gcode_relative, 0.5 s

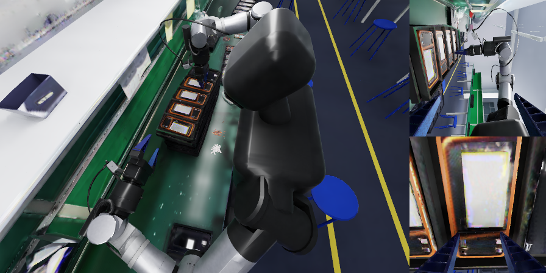R 303 -443 244, 0 -1 -100, -10 -99 1, 56. L 377 59 373, 1 -100 0, 0 0 100, 103. Camera 127 285 884, 12 -50 -86, -97 -23 0

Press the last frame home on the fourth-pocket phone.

T1 G91 G1 X20.2 Y-1.6 Z23.7 A0.0 B0.4 C0.5 S54.7
T2 G91 G1 X0.0 Y0.0 Z0.0 A0.0 B0.0 C0.0 S103.1
